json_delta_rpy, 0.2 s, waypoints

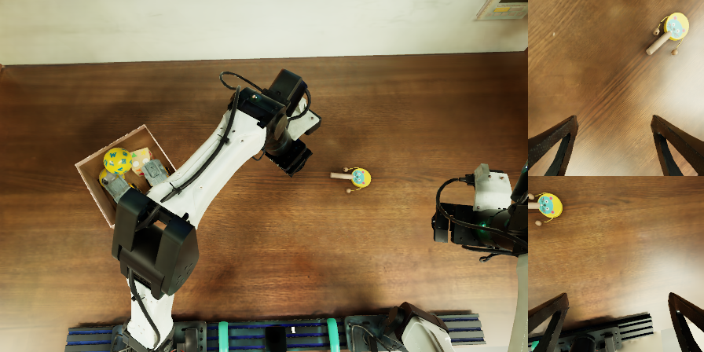R 193 -353 196, 26 -14 -96, -15 -98 10, 95. L 373 -37 131, 10 -30 -95, -72 -67 14, 73. Camera 71 25 792, 36 -1 -93, -3 -100 0

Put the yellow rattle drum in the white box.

{"right": {"position": {"x": 0.2, "y": 0.2, "z": 0.1}}, "left": {"position": {"x": -5.4, "y": -51.5, "z": 1.8}, "rotation": {"roll": -3.4, "pitch": -3.0, "yaw": -7.9}, "grip": 0.78}}
